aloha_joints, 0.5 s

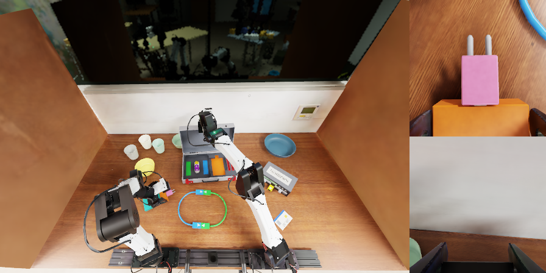R joints 29 140 139 -26 23 10, 621 29 249, 90 8 -43, 8 -100 0, 44. L joints 23 95 46 -39 32 89, 270 266 30, 22 -49 -84, -91 -42 0, 71. Camera -75 20 878, 68 2 -74, 1 -100 -2
[0.396, 1.659, 0.804, -0.683, 0.563, 1.546, 0.75, 0.515, 2.447, 2.431, -0.453, 0.395, 0.181, 0.47]

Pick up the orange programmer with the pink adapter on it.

[0.396, 1.659, 0.804, -0.683, 0.563, 1.546, 0.73, 0.515, 2.447, 2.431, -0.453, 0.396, 0.181, 0.42]
